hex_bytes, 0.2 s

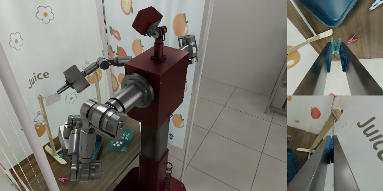R -488 704 1038, -79 44 -42, -61 -58 54, 1. L -450 969 811, -33 93 13, 45 28 -85, 14. Camera 1142, 0 58 82, 100 0 0

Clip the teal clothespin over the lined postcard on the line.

800800800800800800FFF8366FD67D7898D075DE00
